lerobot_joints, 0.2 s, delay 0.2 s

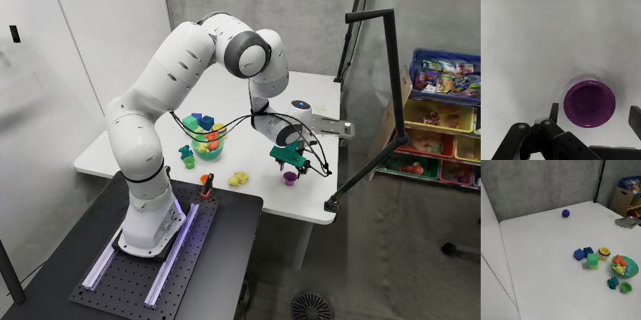R joints -49 44 3 -119 -8 163 -18, 397 -390 55, 0 0 -100, 34 94 0, 77. Camera -481 -406 940, 70 19 -69, 25 -97 -1
{"j1.pos": -48.7, "j2.pos": 44.3, "j3.pos": 3.1, "j4.pos": -118.9, "j5.pos": -8.2, "j6.pos": 163.0, "j7.pos": -18.2, "grip.pos": 88}

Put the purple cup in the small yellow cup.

{"j1.pos": -49.0, "j2.pos": 45.2, "j3.pos": 3.0, "j4.pos": -118.0, "j5.pos": -8.2, "j6.pos": 163.0, "j7.pos": -18.5, "grip.pos": 87}
